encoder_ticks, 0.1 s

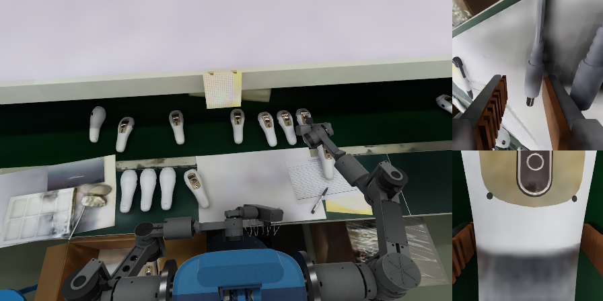R joints -12 72 -37 -111 -50 -154, 675 -406 29, 53 -5 -85, 0 -100 6, 62. L joints 31 111 -68 -49 47 106, 269 -196 28, 14 -67 -73, 38 72 -58, 21. Camera 22 14 1124, 46 -1 -89, -6 -100 -2
1909,2872,1628,780,1479,299,62,2399,3308,1272,1495,2586,3250,21

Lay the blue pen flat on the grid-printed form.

1913,2870,1624,782,1473,299,60,2385,3312,1269,1486,2596,3244,20
